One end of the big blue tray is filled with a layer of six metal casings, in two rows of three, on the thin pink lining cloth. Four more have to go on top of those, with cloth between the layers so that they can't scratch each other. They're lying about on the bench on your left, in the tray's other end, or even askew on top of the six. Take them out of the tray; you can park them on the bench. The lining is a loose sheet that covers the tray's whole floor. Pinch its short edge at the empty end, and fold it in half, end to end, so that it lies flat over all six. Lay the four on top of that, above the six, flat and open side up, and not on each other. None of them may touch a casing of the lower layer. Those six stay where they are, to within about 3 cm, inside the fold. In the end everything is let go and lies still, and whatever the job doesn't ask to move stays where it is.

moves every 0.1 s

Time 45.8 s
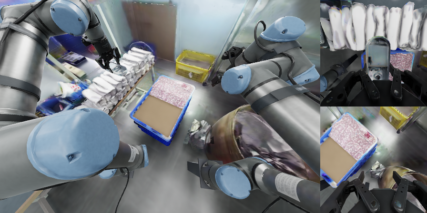C561 R585612348499596528598496519086 L423594371500600500549500587067

R525465450510515502500
R524465451510514502500
R524465452510514503500
R523466452510513503500
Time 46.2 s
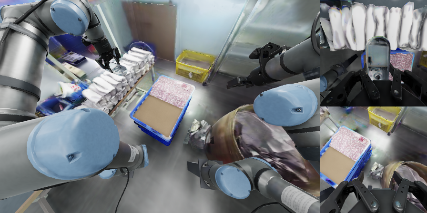C561 R595598330502591541600498501087 L423594371500600500549500587067

R519472461508511502500
R515478469506508502500
R508490485503505501500
R503497493
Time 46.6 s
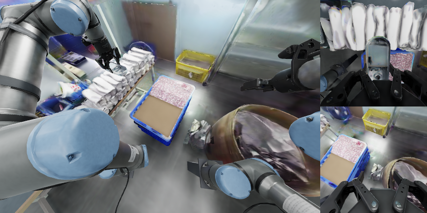C561 R600591320504588547600500491087 L423594371500600500549500587067

R500502500
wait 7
L504502505
L514509520
L531520541
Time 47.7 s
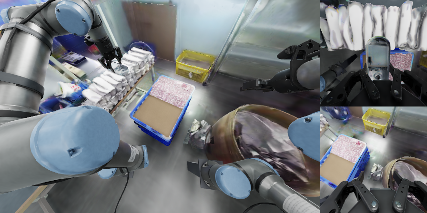C561 R600592320504588547600500491087 L427596376500600500549500587067

L551533561
L573547573
L595561577
L616576573
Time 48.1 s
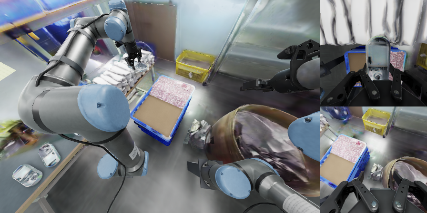C561 R600592320504588547600500491087 L455614402500600500549500587067

L579552544
L589560536
L609574531
L597566525
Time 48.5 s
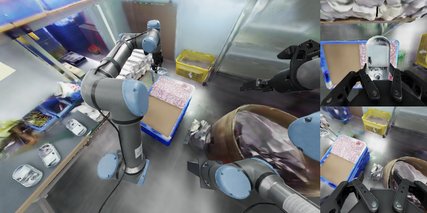C561 R600592320504588547600500491087 L492639417500600500550500587067

L594567511
L604576502
L591567500
L578561491
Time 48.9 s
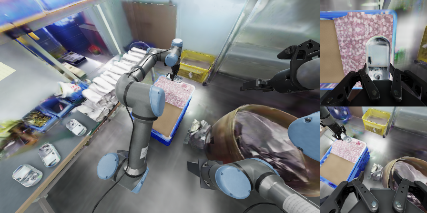C561 R600592320504588547600500491087 L524663419500600500550500587067

L575559486
L586568480
L551543485
L522519493
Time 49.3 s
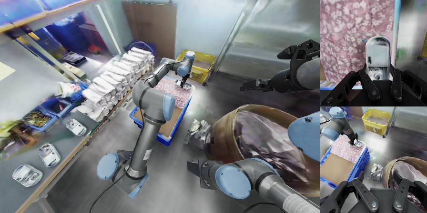C561 R600592320504588547600500491087 L548682414500600500550500587067

L505505499
hold
hold
hold
L500504500
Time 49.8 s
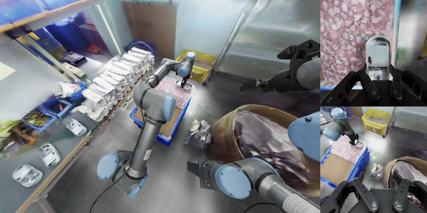C561 R600592320504588547600500491087 L549683414500600500550500587067

L500508500
L500507500500499500514
L499504499500499500512
L499501499500500500512
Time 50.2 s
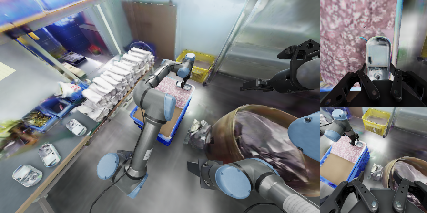C561 R600592320504588547600500491087 L549685414500600500549500587076

L500500500500500500505
L500486501
L500476501
L494464492500500500510
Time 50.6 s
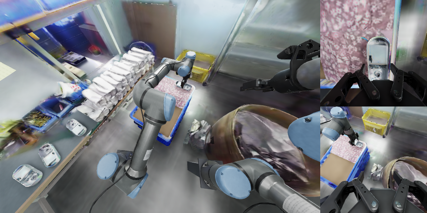C561 R600592320504588547600500491087 L549680413500600500549500587078

L489458485500499500510
L484463481500498500510
L483473484500497500500
L488487491
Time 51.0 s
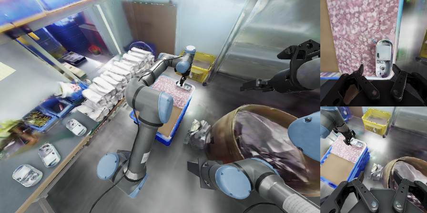C561 R600592320504588547600500491087 L544668407500600500547500588088

L495493496
hold
hold
L494496502
L476487508
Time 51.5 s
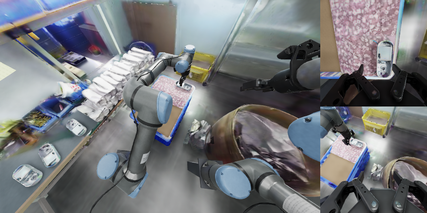C561 R600592320504588547600500491087 L542667408500600500546500589088

L449474516
L421460521
L396449521
L375440516
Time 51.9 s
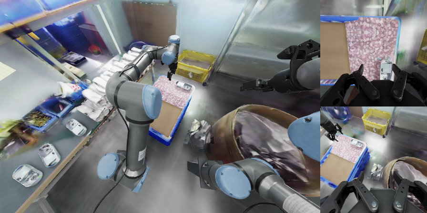C561 R600592320504588547600500491087 L511652414500600500546500589088

L357434506
L406457500
L399456489
L380450474
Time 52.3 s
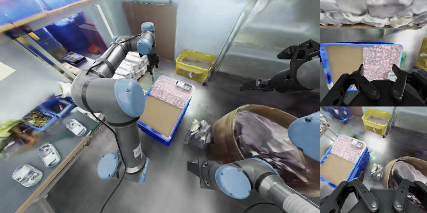C561 R600592320504588547600500491087 L470633413500600500546500589088

L394456476
L399458463
L388456444
L402461449
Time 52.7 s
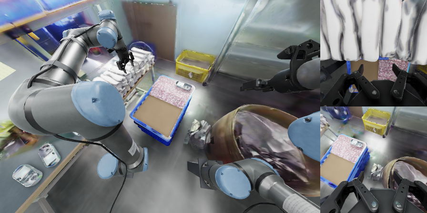C561 R600592320504588547600500491087 L427616396500600500546500589088

L415466440500499500500
L413468421
L425471431
L441477427
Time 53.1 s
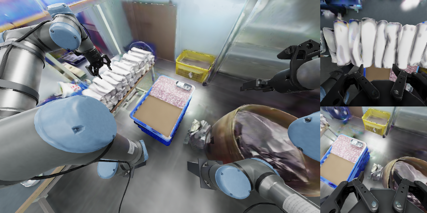C561 R600592320504588547600500491087 L400605371500600500545500589088

L444481414
L435477383
L457486390
L473493399
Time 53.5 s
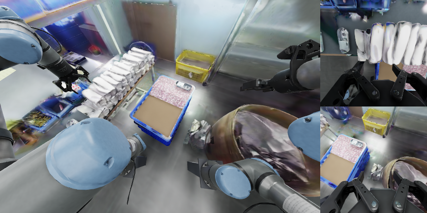C561 R600592320504588547600500491087 L381598333500600500545500589088

L487500411
L496504425
L503507439500499500500
L505508453
